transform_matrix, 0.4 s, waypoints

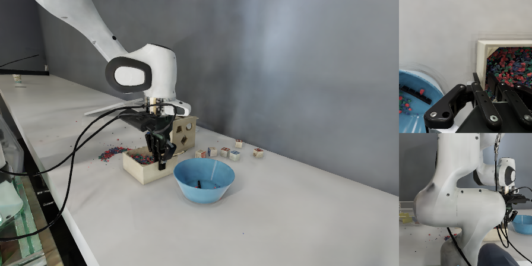R 393 -248 49, 0 0 -100, 2 100 0, 24. Camera 64 -729 359, 68 65 -33, 71 -71 6
matrix: -1.000 0.018 -0.003 0.393 0.018 1.000 0.003 -0.248 0.003 0.003 -1.000 0.049; gripper: 0.024

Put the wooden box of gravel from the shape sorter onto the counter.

matrix: -1.000 0.017 -0.006 0.396 0.017 1.000 -0.001 -0.250 0.006 -0.002 -1.000 0.091
